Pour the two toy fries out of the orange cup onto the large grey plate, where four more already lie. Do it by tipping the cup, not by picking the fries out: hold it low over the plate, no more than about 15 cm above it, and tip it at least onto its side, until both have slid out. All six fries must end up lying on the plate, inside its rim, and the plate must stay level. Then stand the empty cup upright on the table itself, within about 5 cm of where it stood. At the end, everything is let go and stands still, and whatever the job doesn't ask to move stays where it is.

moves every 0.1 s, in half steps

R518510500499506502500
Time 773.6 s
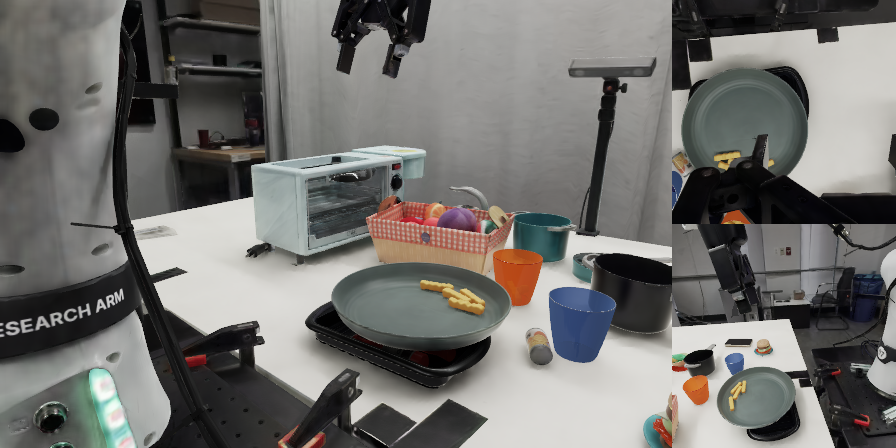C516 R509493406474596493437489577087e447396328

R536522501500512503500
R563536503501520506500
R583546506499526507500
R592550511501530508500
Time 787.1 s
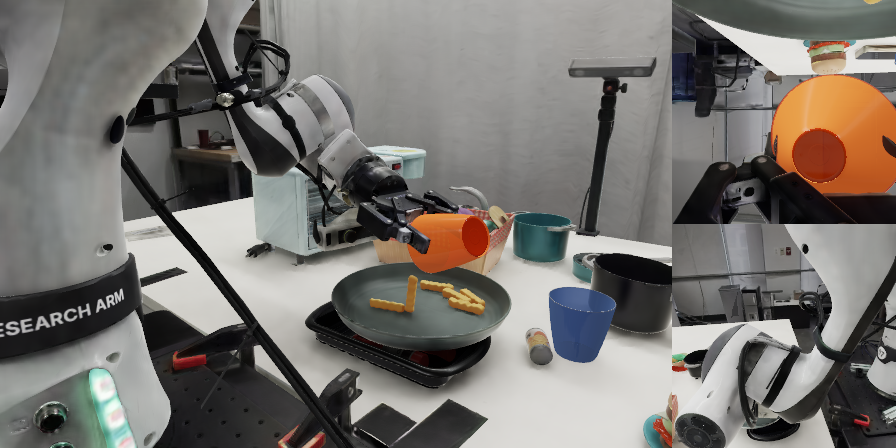C516 R536542383556528422581500558074e445425388

R496504499483504489490
R493502496494506495490
R492498494498508499490
R488496493502508501490
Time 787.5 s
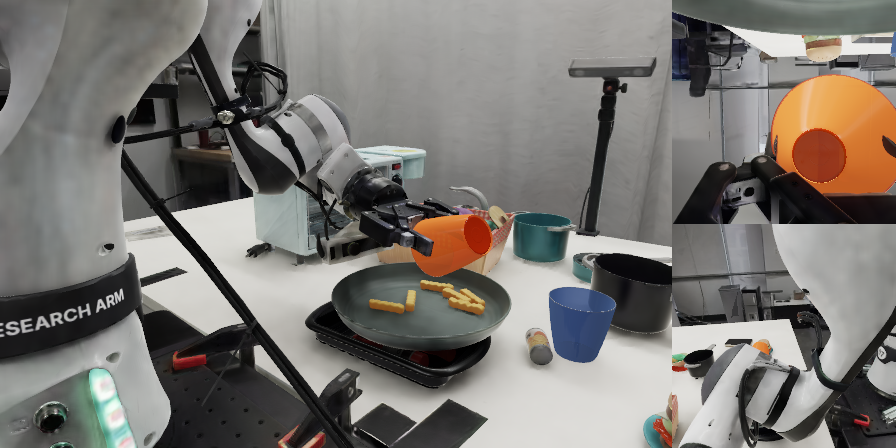C516 R537543383558521421581499559074e442431393

R485498490502508504490
R485500493502506504490
R488500495
R493498496
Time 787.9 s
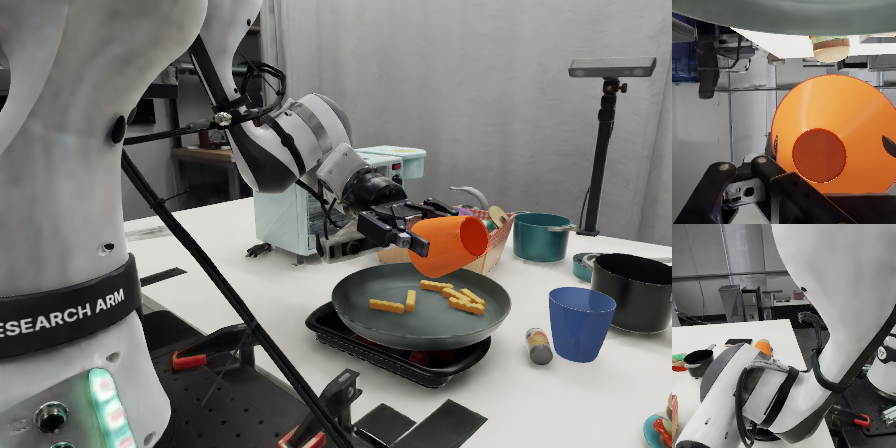C516 R536543383555522420583499556074e442431393

R494498498
R496498499
R497498497
R497498497
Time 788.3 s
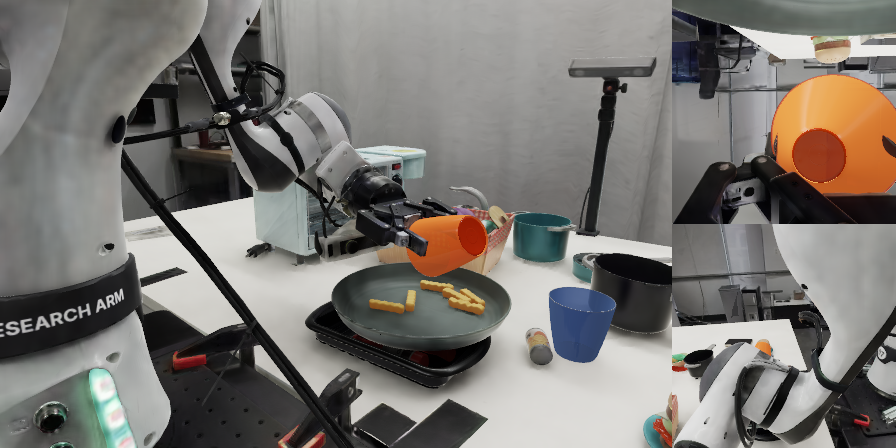C516 R535542383555522420583500556074e442431392

R498498496
R498500496
R500500497
hold
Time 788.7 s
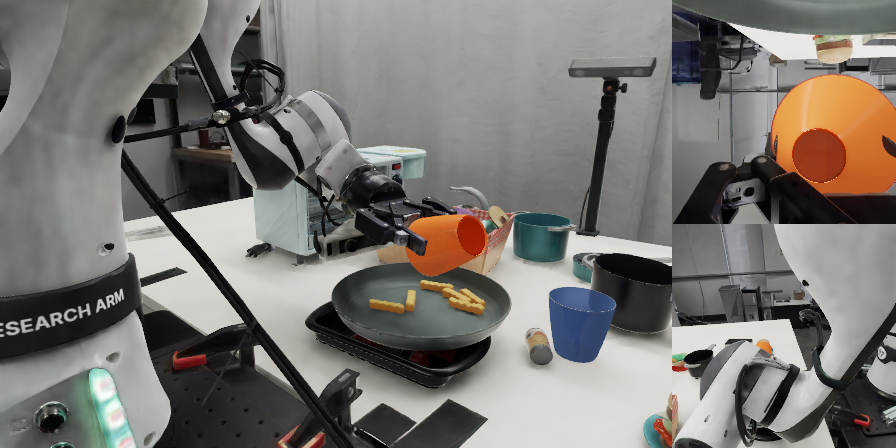C516 R535542382555523419583500556074e442430392

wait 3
R502502501509498505490
R503502503517498511490
R506504508530498520490
R511506512540498528490
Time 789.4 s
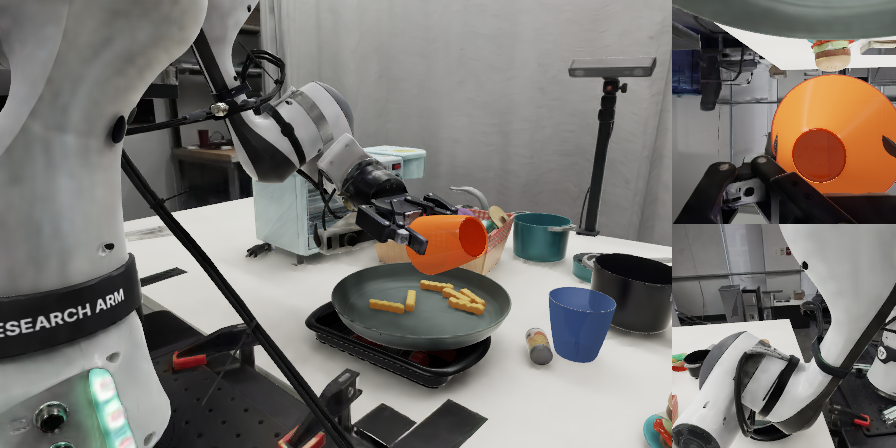C516 R535542383554530421583500556074e443426389

R516506518547498531490e543418424
R521506522550500534490e551418417
R525508529550500534490
R526510535552500535490
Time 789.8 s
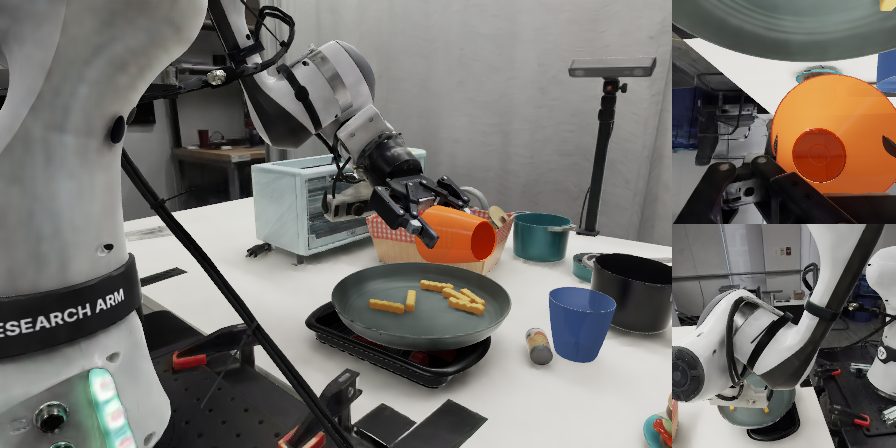C516 R538542386549551429582500557074e448417380

R531512541552500535490
R533510545550500534490
R539508550550500534490
R542506556548500532490
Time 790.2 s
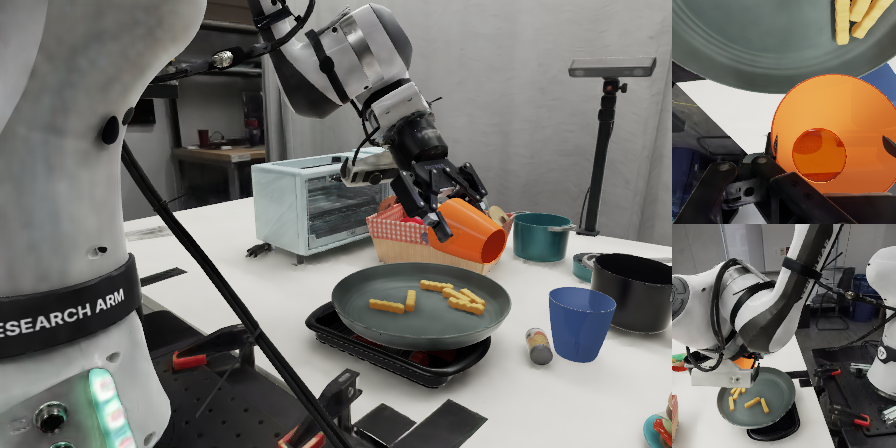C516 R544543392536576446583501556073e457410370

R547506560548500532490
R552504566548500530490
R556502570548498530490
R559502573547498528490
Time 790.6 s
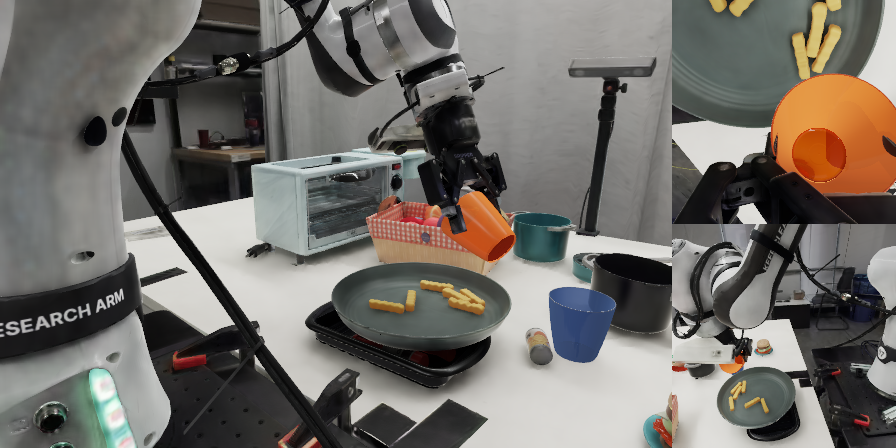C516 R549544399522591464583502556073e463408365

R562504572545498527490
R564506574545500527490
R565514572544500526490
R568524569544500526490
